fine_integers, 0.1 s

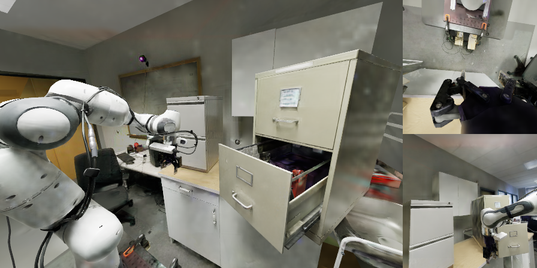R 391 56 256, -15 8 -99, -15 98 11, 87. Camera -84 -493 639, 81 53 -24, 54 -84 -5
39084,5596,25605,2399,-29846,-1428,8736

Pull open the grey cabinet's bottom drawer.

43637,6929,26255,844,-30262,-3546,8736
